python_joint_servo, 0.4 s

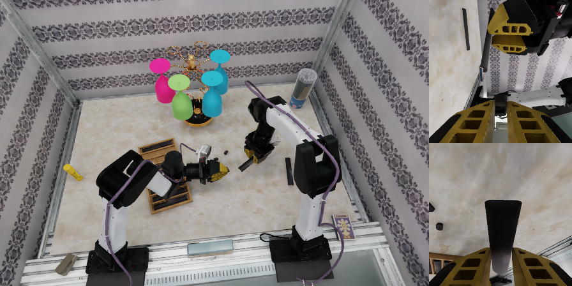R joints 15 112 92 -78 -14 67, 310 -175 110, -20 19 -96, -80 -60 5, 19. L joints -35 121 41 79 55 -91, 257 -65 124, -4 -100 -2, 2 -2 100, 10. Camera -127 -14 933, 53 -2 -85, -5 -100 0
right.servo_j([0.269, 1.954, 1.599, -1.364, -0.245, 1.173])
right.gripper.move(0.019)
left.servo_j([-0.608, 2.104, 0.719, 1.376, 0.956, -1.585])
left.gripper.move(0.010)

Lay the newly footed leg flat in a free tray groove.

right.servo_j([0.283, 1.897, 1.616, -1.370, -0.284, 1.346])
right.gripper.move(0.000)
left.servo_j([-0.624, 2.119, 0.749, 1.377, 0.927, -1.590])
left.gripper.move(0.004)
